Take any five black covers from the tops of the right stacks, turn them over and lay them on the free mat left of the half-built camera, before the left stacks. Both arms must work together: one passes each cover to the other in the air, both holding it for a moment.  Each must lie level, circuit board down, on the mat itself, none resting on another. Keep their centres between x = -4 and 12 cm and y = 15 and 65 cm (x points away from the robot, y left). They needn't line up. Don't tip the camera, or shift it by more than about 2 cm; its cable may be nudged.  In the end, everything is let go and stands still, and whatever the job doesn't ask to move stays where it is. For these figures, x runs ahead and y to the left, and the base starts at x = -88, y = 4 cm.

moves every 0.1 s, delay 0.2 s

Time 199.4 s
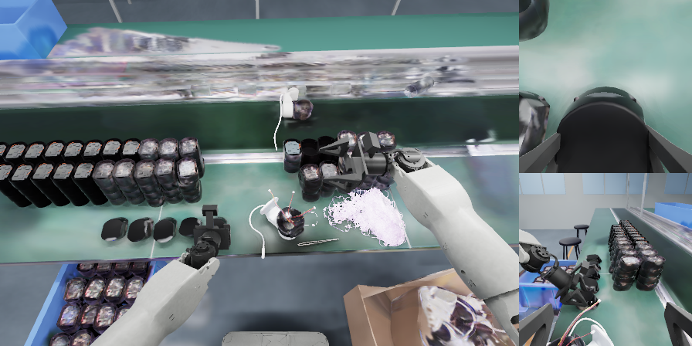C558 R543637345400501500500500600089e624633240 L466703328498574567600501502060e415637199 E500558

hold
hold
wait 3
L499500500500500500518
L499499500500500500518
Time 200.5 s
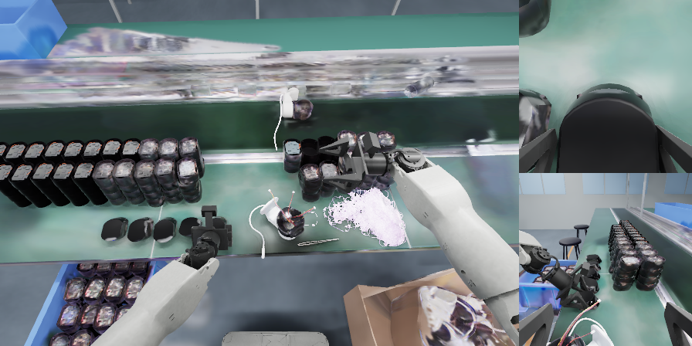C558 R543637345400501500500500600089e624633240 L466705328497574567600501503076e415637199 E500558

hold
L500496500
L500494500
L501487499
L500481499
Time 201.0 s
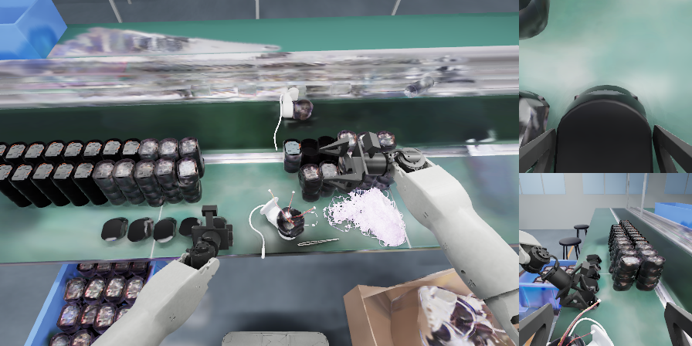C558 R543637345400501500500500600089e624633240 L466704328498574567600500502077e415637199 E500558

L498471497
L496465494
L495459485e496493479
L494458476e496492471
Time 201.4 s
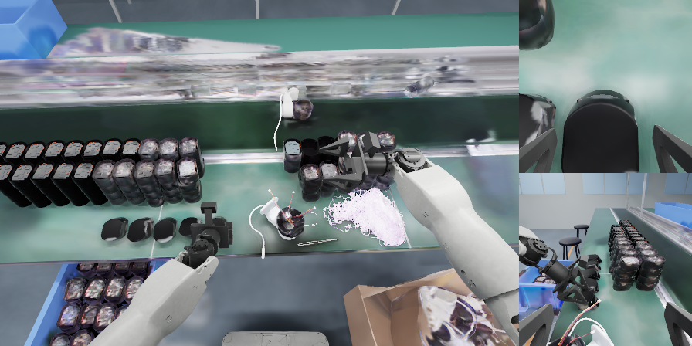C558 R543637345400501500500500600089e624633240 L467695327498574567600500503077e414636197 E500558

L495465470
L499473467
L496478469
L491479473e495487472
